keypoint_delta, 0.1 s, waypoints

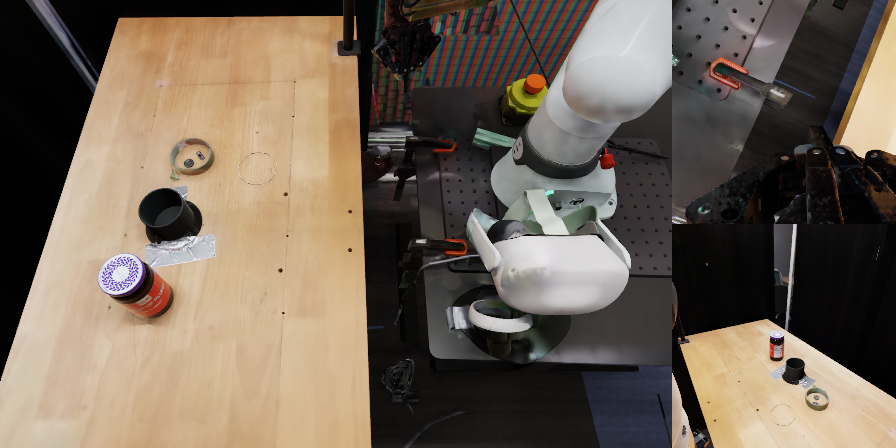R 118 585 585, 4 94 -34, -91 -11 -40, 0. Camera 725, -1 89 46, 100 1 0

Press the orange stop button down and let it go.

R563481522494498495494498497
